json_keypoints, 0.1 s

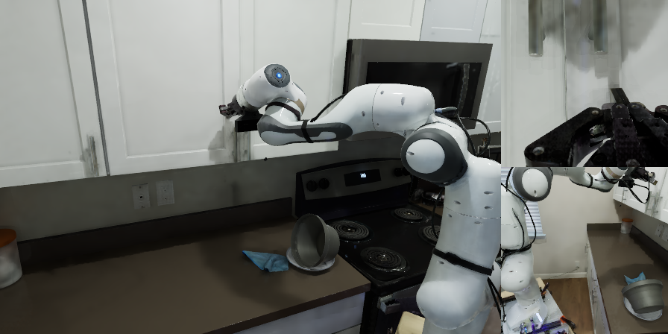R 757 -96 628, 82 -39 -42, 43 90 0, 0. Camera 26 777 794, 56 -77 -30, -81 -59 0
{"arm": {"points": [658.6, -49.3, 678.5, 752.6, -105.3, 628.3, 761.2, -87.3, 628.2]}}

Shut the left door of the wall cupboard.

{"arm": {"points": [660.0, -59.4, 679.7, 754.4, -115.1, 629.7, 763.0, -97.0, 629.7]}}
